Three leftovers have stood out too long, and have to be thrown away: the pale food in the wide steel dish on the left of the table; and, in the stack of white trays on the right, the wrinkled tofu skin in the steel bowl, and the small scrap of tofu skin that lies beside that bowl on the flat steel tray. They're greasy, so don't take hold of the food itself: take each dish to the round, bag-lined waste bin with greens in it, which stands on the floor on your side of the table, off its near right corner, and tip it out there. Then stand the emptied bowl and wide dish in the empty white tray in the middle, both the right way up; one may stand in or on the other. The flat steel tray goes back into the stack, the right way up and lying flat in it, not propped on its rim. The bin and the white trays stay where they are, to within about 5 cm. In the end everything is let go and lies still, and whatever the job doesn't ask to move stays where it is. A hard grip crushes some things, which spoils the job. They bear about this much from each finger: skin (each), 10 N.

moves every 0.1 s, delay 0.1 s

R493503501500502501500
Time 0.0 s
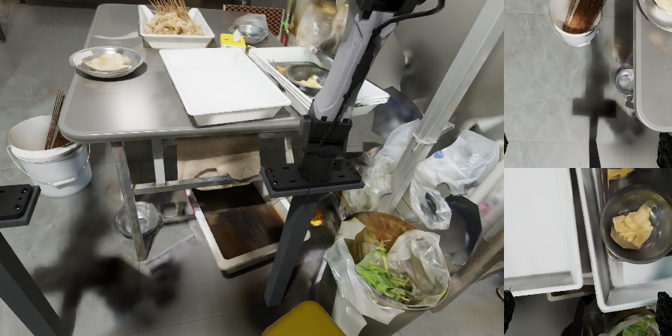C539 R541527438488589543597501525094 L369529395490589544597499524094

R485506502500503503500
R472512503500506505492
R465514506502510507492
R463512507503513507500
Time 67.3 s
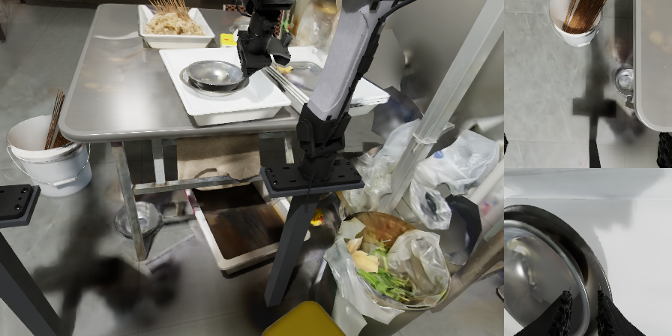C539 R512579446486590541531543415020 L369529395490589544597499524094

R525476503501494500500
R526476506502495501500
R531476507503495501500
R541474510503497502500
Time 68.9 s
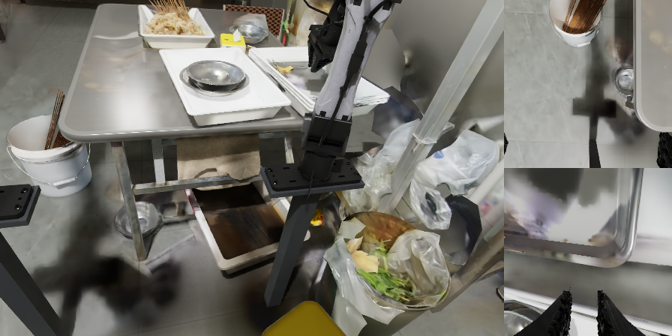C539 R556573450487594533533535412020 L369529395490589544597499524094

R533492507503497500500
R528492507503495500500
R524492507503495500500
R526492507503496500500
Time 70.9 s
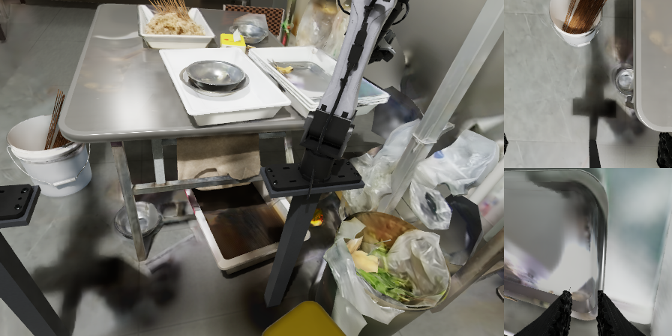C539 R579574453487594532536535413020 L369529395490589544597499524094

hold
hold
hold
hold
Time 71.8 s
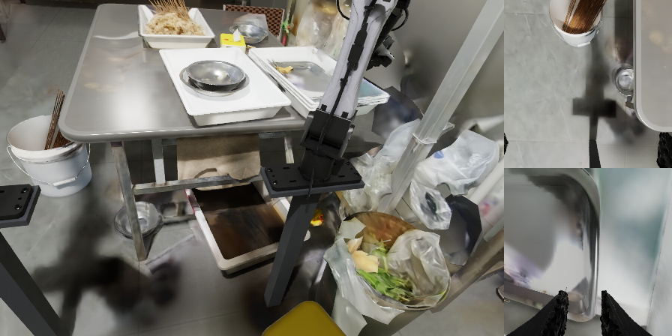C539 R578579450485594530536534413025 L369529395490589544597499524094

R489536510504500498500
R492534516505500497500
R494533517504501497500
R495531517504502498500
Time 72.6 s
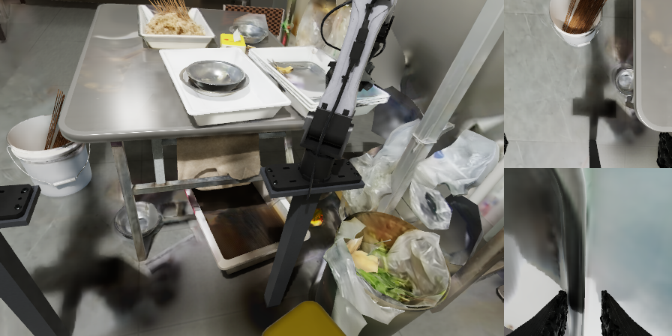C539 R573596453484594531538535414025 L369529395490589544597499524094

R497508504501502498475
R497508502501502499475
R497509500500502499492
R498510495497502498493
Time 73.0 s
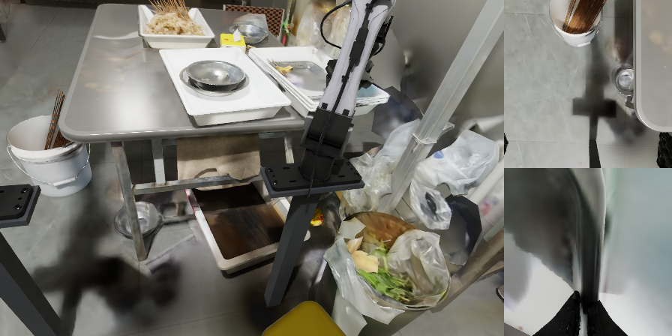C539 R573595456483592535537539416008 L369529395490589544597499524094

R498510495497502498493
R499509494497502498493
R500499492500501499493
R501488490503501501493
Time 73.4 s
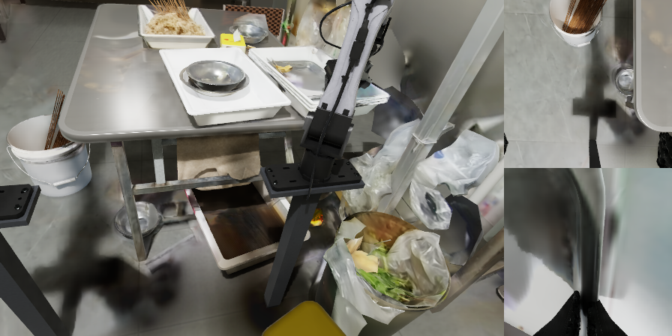C539 R572595457483591537536541416007 L369529395490589544597499524094

R502471490509500504493
R503453491515500507493
R503438493521499509494
R502431494524499510495
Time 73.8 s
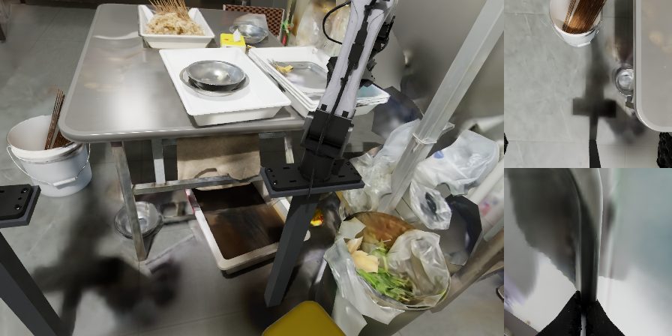C539 R573590455482588545534548419005 L369529395490589544597499524094

R499440494521498509500
R495446497520496510500
R492452507519493507500
R492457511518493505500
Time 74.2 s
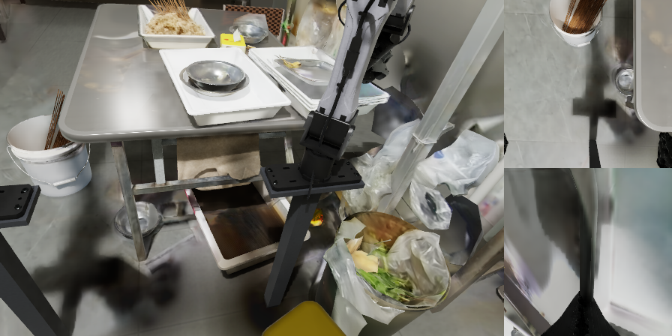C539 R575580450479582553526557422002 L369529395490589544597499524094

R493462512516493503498
R494464512516494502498
R496464512516494501498
R496464512516494501498
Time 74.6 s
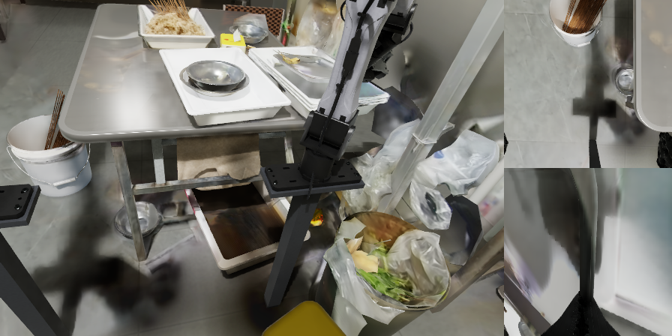C539 R574579450476581554525559423002 L369529395490589544597499524094

R496467512515494501498
R496474511512495502498
R497482510509496502498
R498487509506497501498
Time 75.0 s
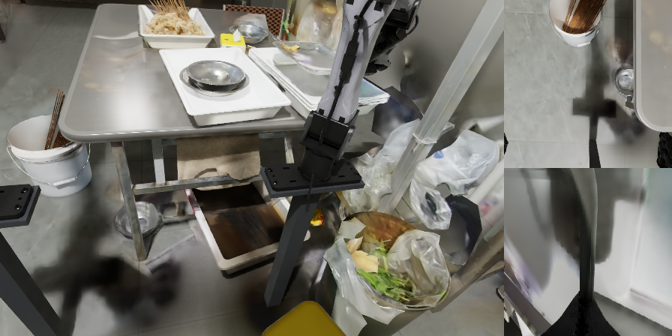C539 R573573451474576560527565430002 L369529395490589544597499524094

R500491507504499500498
R501494505
R501498503
R501499502
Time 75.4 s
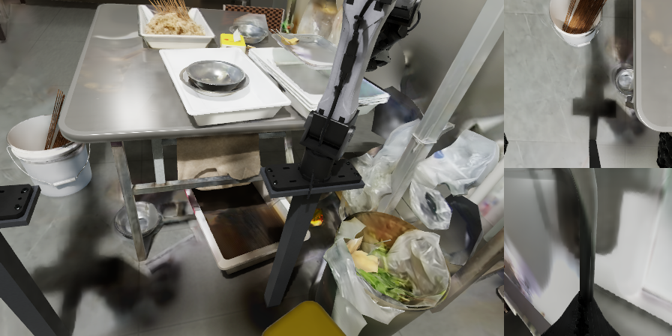C539 R573570453472573562528568433002 L369529395490589544597499524094

R502499502
hold
hold
hold
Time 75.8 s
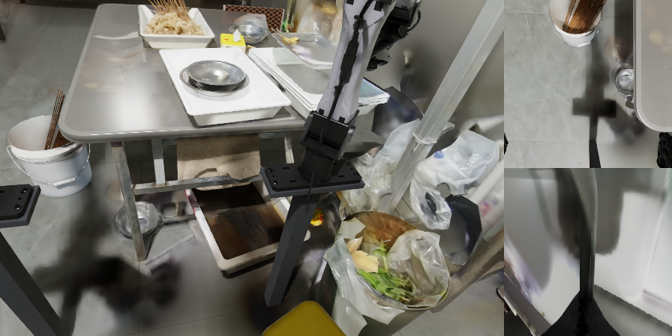C539 R573570453473573563528569433002 L369529395490589544597499524094

hold
R504499492
R508498484500501500498
R513496470501502501498
R514497459
R509502451498500504498
R497510460495498506498
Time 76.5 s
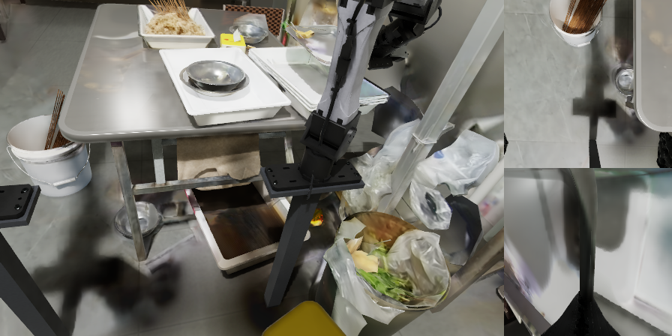C539 R582564447480569569528572436002 L369529395490589544597499524094

R492514459494497507498
R491514455494498508498
R495512448495499509498
R492513457495499509498
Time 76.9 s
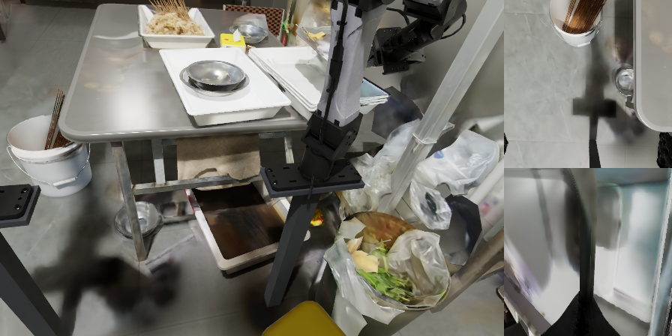C539 R586563439482569570528572436002 L369529395490589544597499524094

R488513458495498510498
R486511457496497511498
R489508451497499512498
R487506461498499511498
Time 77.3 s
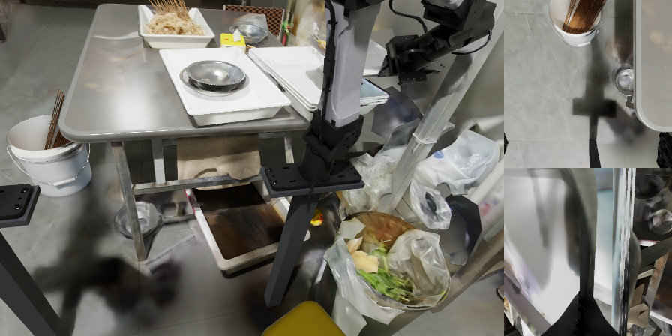C539 R593563425487570570525570434002 L369529395490589544597499524094

R484503464499497511498
R485501464500497511498
R487500458500499512498
R484503468500499514498
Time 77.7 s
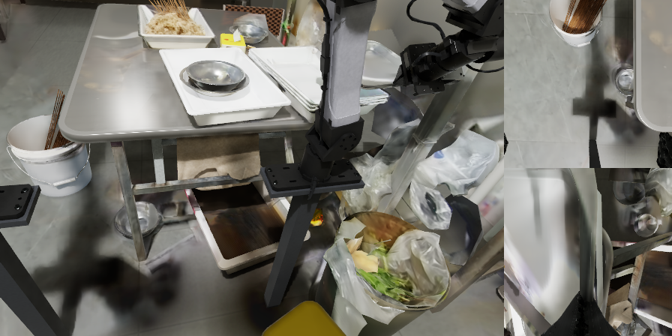C539 R597563412492571570525569432002 L369529395490589544597499524094

R481505469500497516498
R480505467500497516498
R483505460500499517498
R480504469500499516498
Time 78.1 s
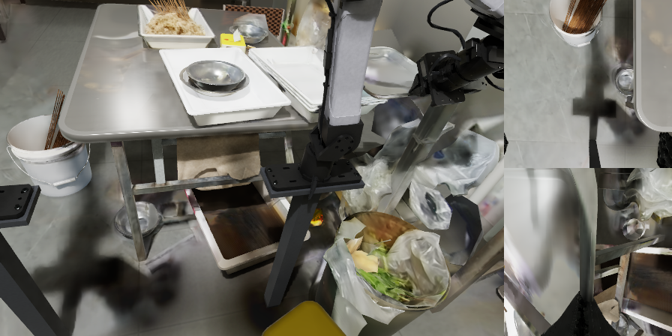C539 R602563401496572569524568431002 L369529395490589544597499524094

R477507470499497517498
R475508469499496518498
R478509462498498519498
R475508472499497520498
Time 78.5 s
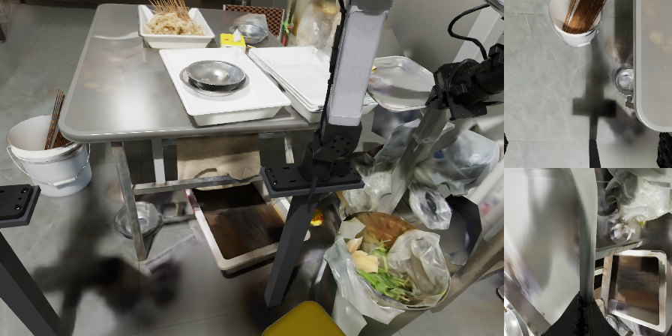C539 R606564389500574567524565428002 L369529395490589544597499524094

R474509474499496520498
R473510474499496520498
R476511468499497521498
R474510477500497521498
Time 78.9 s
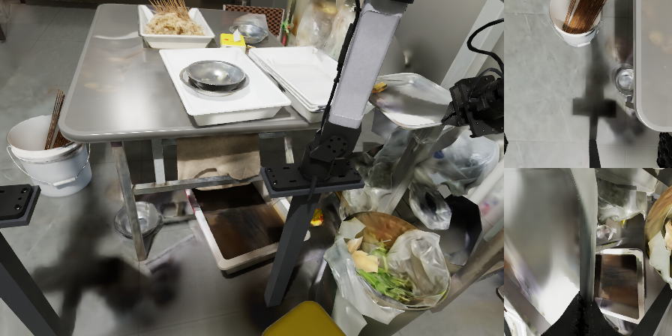C539 R610566377503578563524560424002 L369529395490589544597499524094

R474511479499496521498
R475513479498496520498
R479516472497497520498
R475514481499497520498
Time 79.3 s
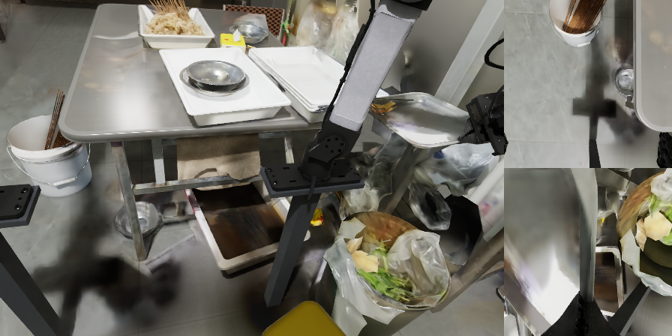C539 R614568368504582557525554420002 L369529395490589544597499524094

R478516482498496519498
R482518480496495518498
R488521473493496517498
R484520479495497517498
